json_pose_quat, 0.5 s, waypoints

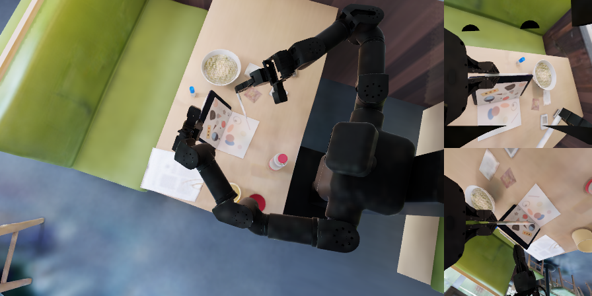R 464 -233 260, 55 15 -82, 58 63 51, 5. L 607 -65 171, 12 -55 -83, -98 4 -17, 8. Camera 382 257 1290, 7 -21 -98, -95 -31 0
{"right": {"position": [0.464, -0.233, 0.260], "rotation": [0.233, 0.385, 0.872, 0.190], "gripper": 0.005}, "left": {"position": [0.607, -0.065, 0.171], "rotation": [0.146, 0.644, -0.706, 0.255], "gripper": 0.008}}

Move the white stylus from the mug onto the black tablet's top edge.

{"right": {"rotation": [0.233, 0.386, 0.872, 0.190], "gripper": 0.000}, "left": {"position": [0.607, -0.065, 0.172], "rotation": [0.146, 0.644, -0.707, 0.253], "gripper": 0.020}}
